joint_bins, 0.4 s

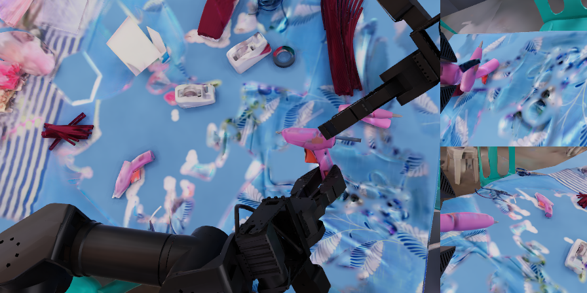R joints -86 -24 70 -55 -57 84 69, 497 -38 239, -31 71 -63, 52 -42 -74, 58. L joints -78 43 -97 -134 -53 23 -67, 418 -29 187, 62 -39 -68, 0 87 -50, 26. Camera 310 2 852, 23 25 -94, 5 -97 -24

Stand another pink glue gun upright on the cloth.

146 126 112 118 79 127 62 129 128 128 128 128 128 128 128 31
